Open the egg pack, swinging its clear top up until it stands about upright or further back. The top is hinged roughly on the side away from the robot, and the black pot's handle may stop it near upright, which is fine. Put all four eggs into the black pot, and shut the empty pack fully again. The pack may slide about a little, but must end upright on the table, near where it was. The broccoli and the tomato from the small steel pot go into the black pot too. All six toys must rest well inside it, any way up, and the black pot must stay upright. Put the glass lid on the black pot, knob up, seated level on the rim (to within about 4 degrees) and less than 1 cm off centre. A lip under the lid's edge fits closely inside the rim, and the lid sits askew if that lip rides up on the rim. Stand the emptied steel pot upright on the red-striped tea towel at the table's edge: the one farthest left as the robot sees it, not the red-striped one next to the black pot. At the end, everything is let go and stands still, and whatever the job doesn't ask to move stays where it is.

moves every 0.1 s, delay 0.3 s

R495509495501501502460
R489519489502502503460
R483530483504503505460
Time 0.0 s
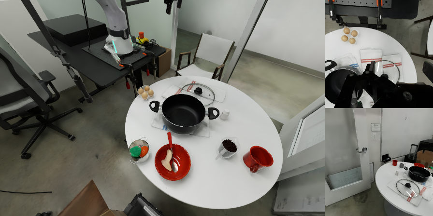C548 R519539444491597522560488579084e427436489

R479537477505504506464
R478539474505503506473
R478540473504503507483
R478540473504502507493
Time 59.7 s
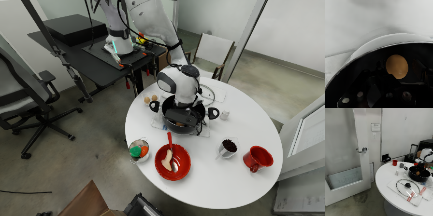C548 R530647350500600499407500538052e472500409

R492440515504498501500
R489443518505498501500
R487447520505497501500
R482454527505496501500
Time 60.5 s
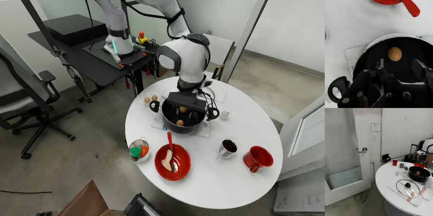C548 R531619348500600497407502537052e467481414

R465488555503494499500
R465490553502494499500
R465491553502494499500
R466490552501494499500
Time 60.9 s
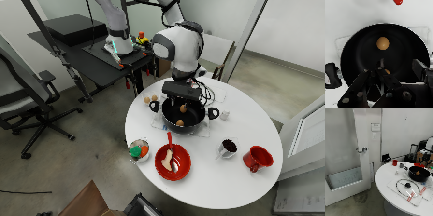C548 R525615358499600499406500534052e463472418

R467489550501494499500
R466489550500494499500
R466489549500494500500
R466489548500495500500
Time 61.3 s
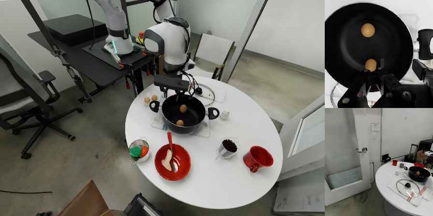C548 R517615371500600500405500531052e460465422

R466489547500495500500
R465489546500496500500
R465489544499496500500
R466493543499497500500
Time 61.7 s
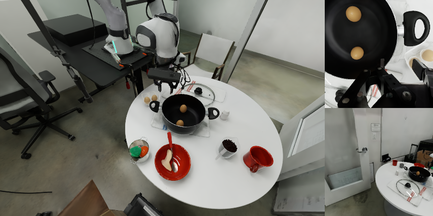C548 R509615384500600501404500527052e457459426

R467497543499497500500
R472506538499497500500
R477513534499496500500
R485524524499496500500
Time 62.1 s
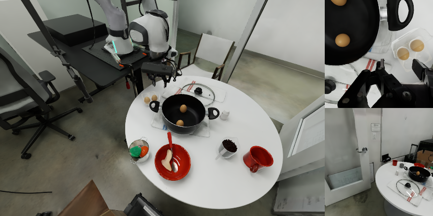C548 R501615396500600501403500523052e456455431

R491531517500497500500
R497528511
R499530506501498500500
R501528501
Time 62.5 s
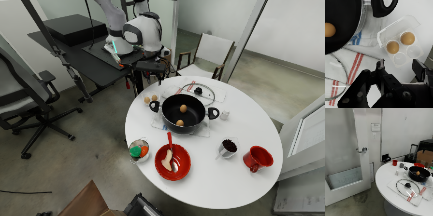C548 R494619405500600500402500520052e459455432

R502526498500498500500
R503524497
R503518498
R503516498500498500500
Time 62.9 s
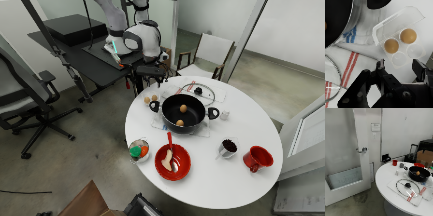C548 R492627407500600501402500519052e466461429

R502514498
R502513498
R502513499
R502513499
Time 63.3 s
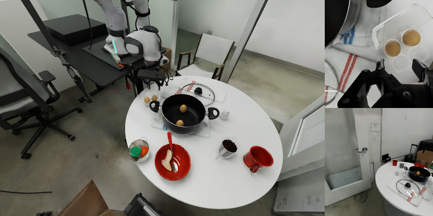C548 R493631407500600501402500518052e470466426

R502512500
R501509499
R501507499
R501505499
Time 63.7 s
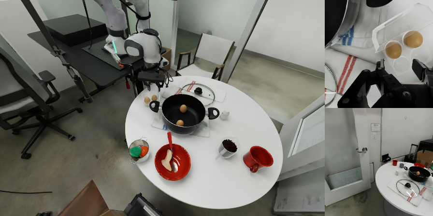C548 R493634407500600501402500518052e472468425

R502503499
R502503500
R502503500
R501503500
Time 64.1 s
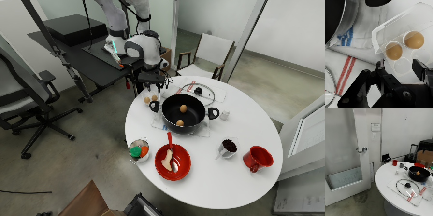C548 R493636407500600501402500517052e473470425

R501502500
hold
hold
hold
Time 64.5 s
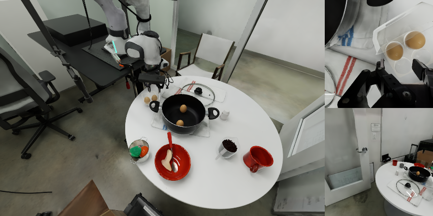C548 R493636407500600501401500517052e474470425

hold
R499509500499499500500
R499520501
R499528501
R501533502
